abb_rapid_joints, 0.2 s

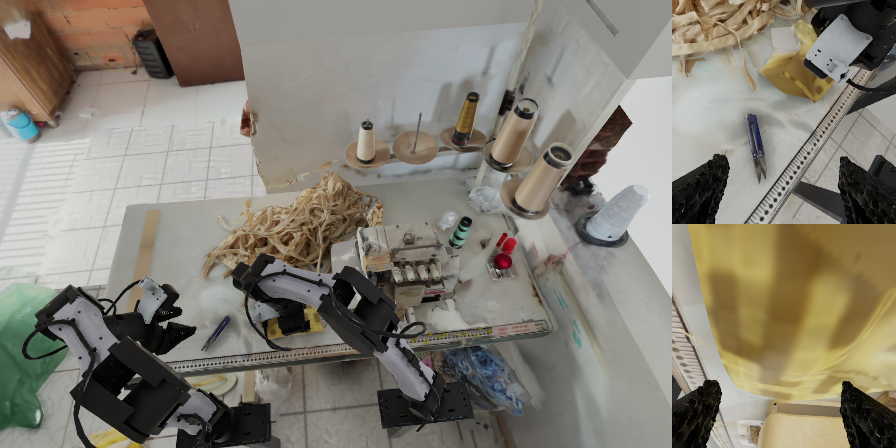R joints 54 123 93 -73 11 -40, 230 35 46, 1 -29 -96, 100 7 -1, 74. L joints 48 86 66 -91 40 101, 199 290 172, 28 -65 -71, -75 -61 25, 70. Camera -111 -36 990, 54 -3 -84, -10 -99 -2
T_ROB_R: MoveAbsJ [54.0,123.0,93.1,-73.3,10.5,-39.8], vmax, fine, tool0;
T_ROB_R: g_MoveTo 74.1;
T_ROB_L: MoveAbsJ [48.0,86.3,65.6,-90.6,40.3,100.7], vmax, fine, tool0;
T_ROB_L: g_MoveTo 69.5;

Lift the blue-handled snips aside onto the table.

T_ROB_R: MoveAbsJ [53.5,118.6,98.4,-80.1,8.3,-39.8], vmax, fine, tool0;
T_ROB_R: g_MoveTo 75.1;
T_ROB_L: g_MoveTo 70.2;
